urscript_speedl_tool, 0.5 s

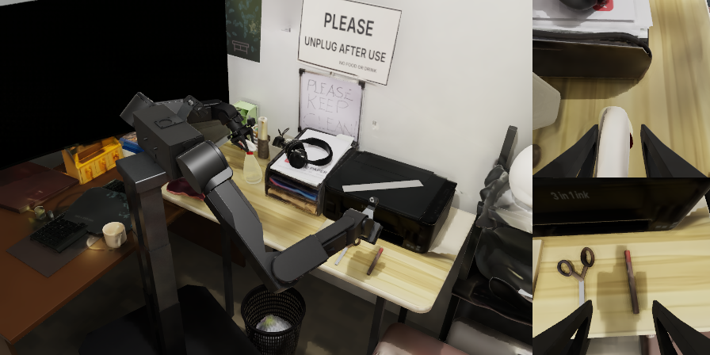R 342 1097 1266, 40 77 51, 80 -2 -60, 59. L -70 1078 1802, 54 76 -35, -55 1 -84, 40. Camera 1255, 0 56 83, 100 0 0

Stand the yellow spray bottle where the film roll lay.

speedl(in_tool([0.000, 0.000, 0.000, 0.00, 0.00, 0.00]), a=5) # right
rq_move(103) # right
speedl(in_tool([0.001, -0.002, -0.004, 0.00, 0.00, -0.01]), a=5) # left
rq_move(255) # left
